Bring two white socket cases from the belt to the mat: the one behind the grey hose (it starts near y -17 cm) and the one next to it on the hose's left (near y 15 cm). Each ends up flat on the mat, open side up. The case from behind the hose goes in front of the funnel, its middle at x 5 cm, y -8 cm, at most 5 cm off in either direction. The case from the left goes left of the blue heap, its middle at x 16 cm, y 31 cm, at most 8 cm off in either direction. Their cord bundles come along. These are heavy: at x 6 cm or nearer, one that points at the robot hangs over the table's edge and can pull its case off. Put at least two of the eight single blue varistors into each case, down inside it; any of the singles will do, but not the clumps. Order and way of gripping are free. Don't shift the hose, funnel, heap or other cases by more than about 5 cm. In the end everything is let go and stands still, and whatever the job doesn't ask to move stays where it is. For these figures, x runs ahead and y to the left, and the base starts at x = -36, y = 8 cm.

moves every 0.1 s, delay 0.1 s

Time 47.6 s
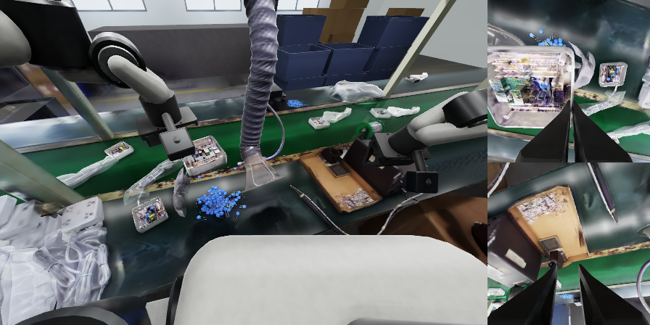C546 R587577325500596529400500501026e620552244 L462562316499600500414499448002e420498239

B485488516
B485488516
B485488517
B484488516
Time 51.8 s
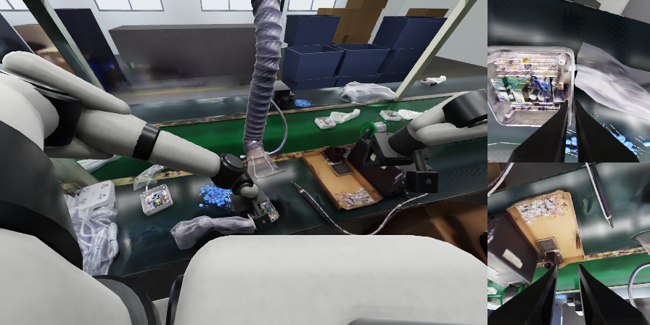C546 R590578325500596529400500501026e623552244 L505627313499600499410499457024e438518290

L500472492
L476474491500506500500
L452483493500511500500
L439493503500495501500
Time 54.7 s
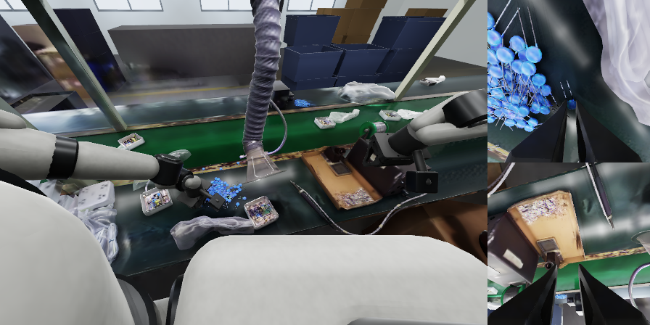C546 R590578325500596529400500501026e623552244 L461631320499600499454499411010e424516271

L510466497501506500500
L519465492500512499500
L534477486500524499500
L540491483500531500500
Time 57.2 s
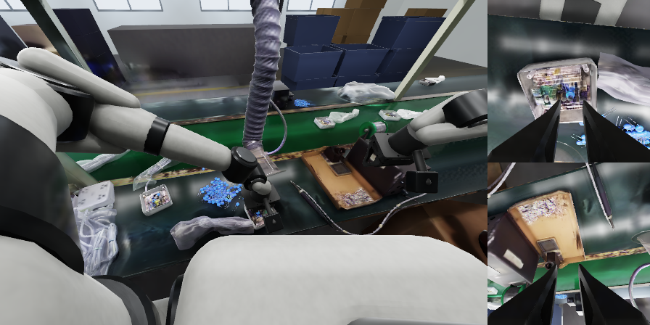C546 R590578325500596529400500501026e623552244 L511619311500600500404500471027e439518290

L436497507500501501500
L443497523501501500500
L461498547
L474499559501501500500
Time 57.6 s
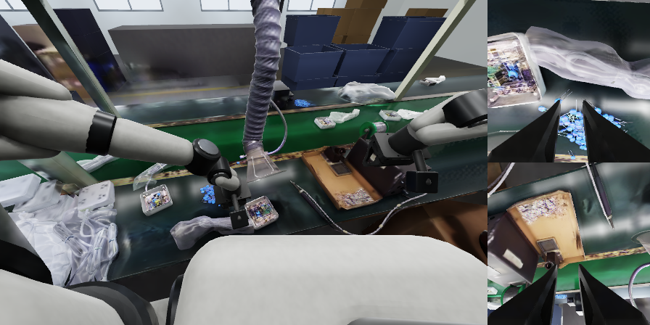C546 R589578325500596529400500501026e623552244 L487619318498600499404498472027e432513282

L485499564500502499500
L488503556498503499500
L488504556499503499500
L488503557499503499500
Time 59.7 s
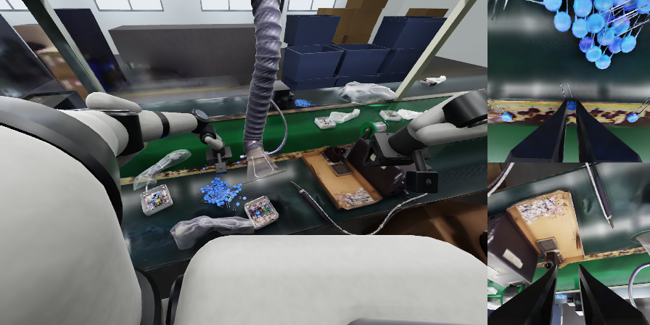C546 R590578325500596529400500501026e623552244 L475631366499600500402499478010e447536302

hold
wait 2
L500489500
L500478500
L504466488
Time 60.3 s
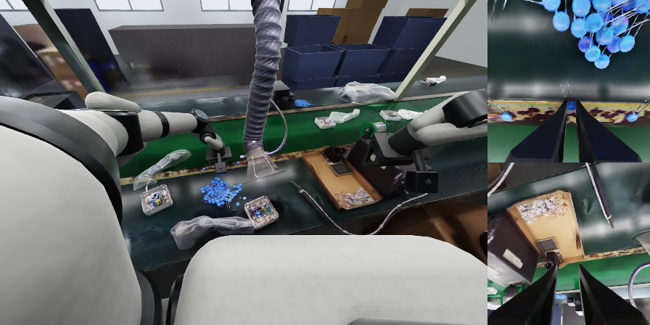C546 R590578325500596529400500501026e623552244 L475630366500600500402500478010e446534301

L508459478
L511473461
L510487451
L512496441
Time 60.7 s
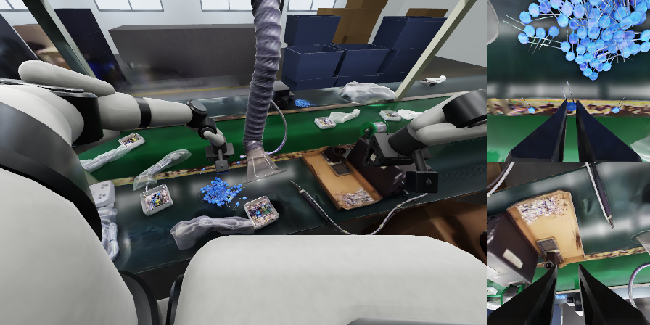C546 R590578325500596529400500501026e623552244 L479619355500600501402500480010e439523294

L513496442
L514493445
L515493445
L517496444
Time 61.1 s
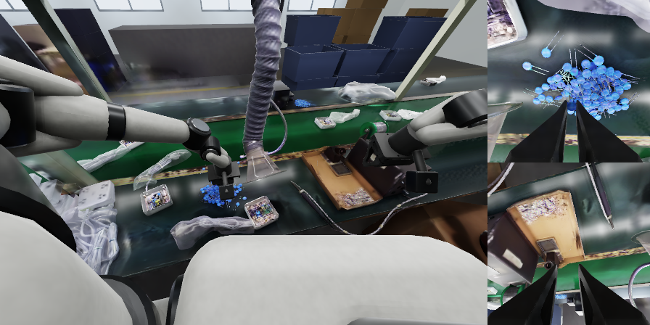C546 R590578325500596529400500501026e623552244 L485620330500600500402500479010e432516285

L519496444
L534495465
L549495484e512512522
L560496501e523521536
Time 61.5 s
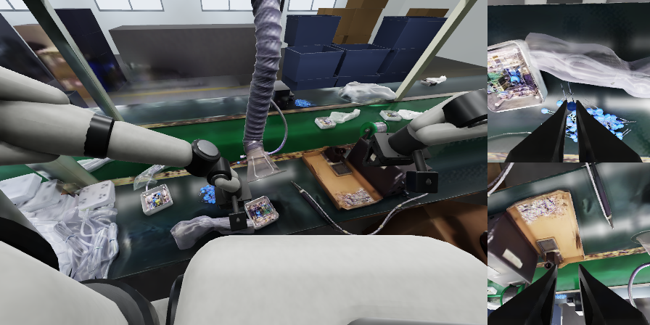C546 R590578325500596529400500501026e623552244 L496619313499600501402500478010e431515282

L563499500
L546509502
L530517504
L511522498
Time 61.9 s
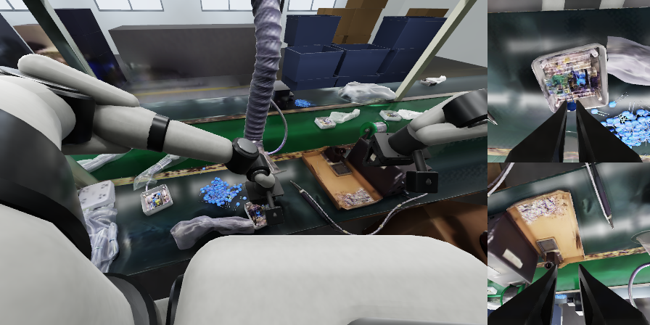C546 R590578325500596529400500501026e623552244 L518620316501600501402501479010e441523294

L503520498
L500510498
L500503499
hold
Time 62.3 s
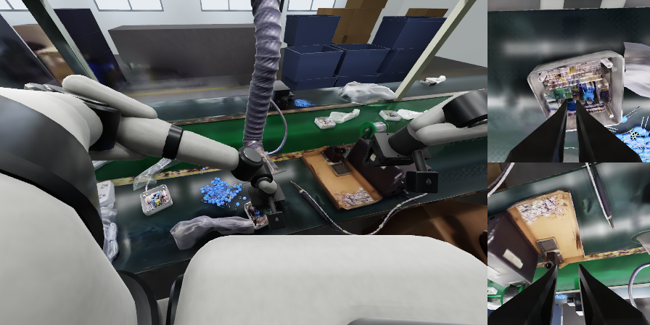C546 R590578325500596529400500501026e623552244 L519626316500600500402500479010e443528298

hold
hold
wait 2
L500498499500499500517
L500496499500499500517
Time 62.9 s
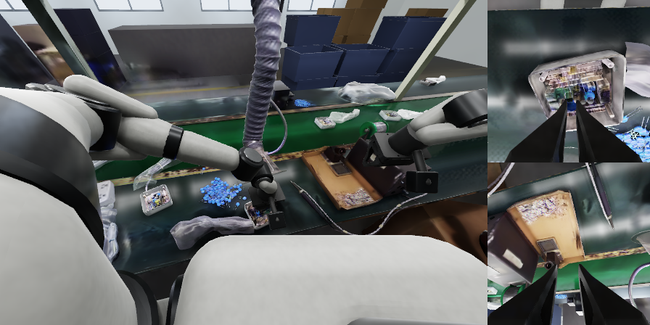C546 R590578325500596529400500501026e623552244 L519626316499600500402500478015e443527297

L499484497499500500512
L498472497
L488461490
L479458480
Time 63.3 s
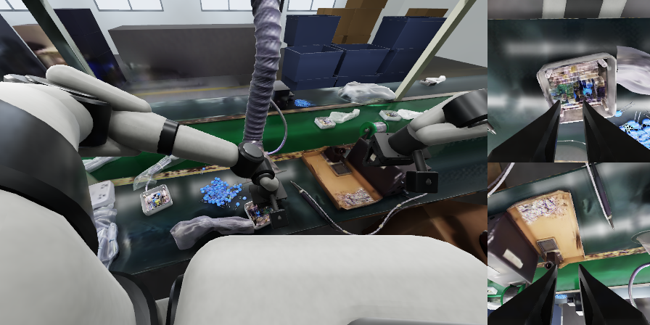C546 R590578325500596529400500501026e623552244 L519617314501600500402501478026e440522293

L473464474
L471470474
L477477480
L484482486
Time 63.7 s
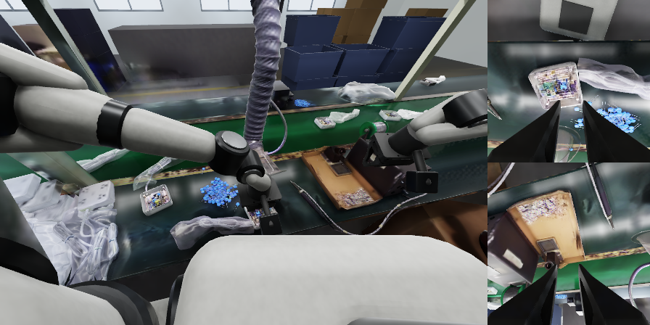C546 R590578325500596529400500501026e623552244 L509605303501600500402501478026e433511282

L491491493
L496496495e501491494
L498499498e503493499
hold
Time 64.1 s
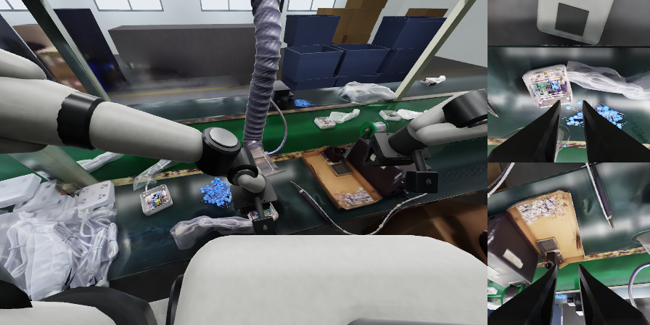C546 R590578325500596529400500501026e623552244 L507603301500600500403500477026e431508278

hold
hold
hold
hold
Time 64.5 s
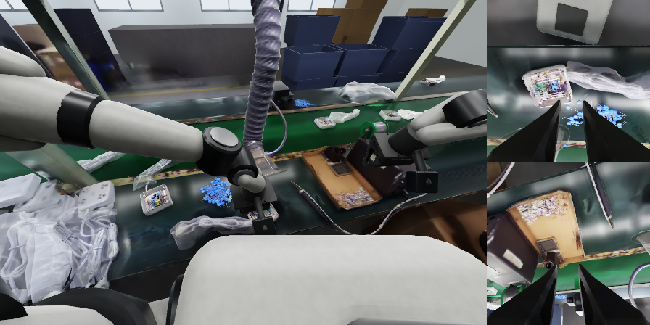C546 R590578325500596529400500501026e623552244 L507603301499600500402499478026e431507277

hold
hold
hold
hold
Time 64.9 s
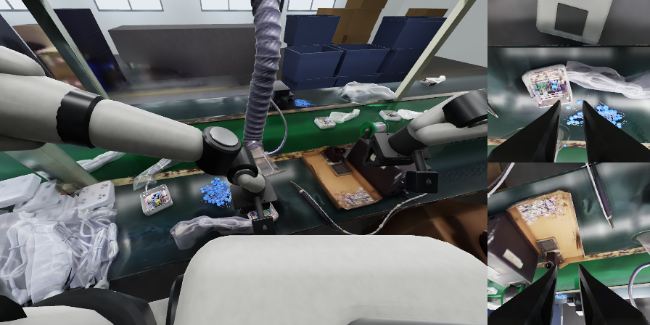C546 R590578325500596529400500501026e623552244 L507603301499600500402499478026e432507277

hold
hold
hold
hold
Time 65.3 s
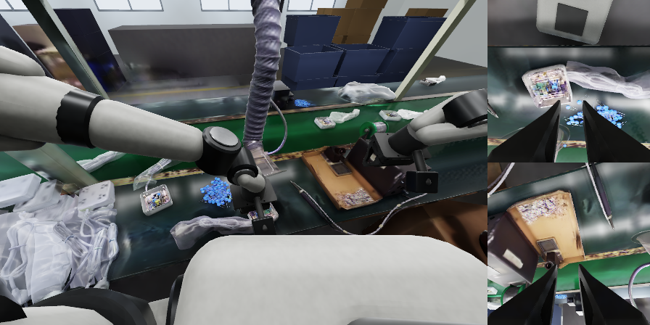C546 R590578325500596529400500501026e623552244 L507603301499600500402499478026e432507277

hold
hold
hold
hold
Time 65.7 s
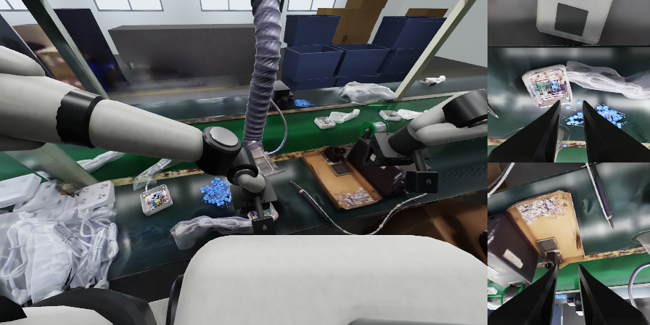C546 R590578325500596529400500501026e623552244 L507603301499600500402499478026e432507277

done
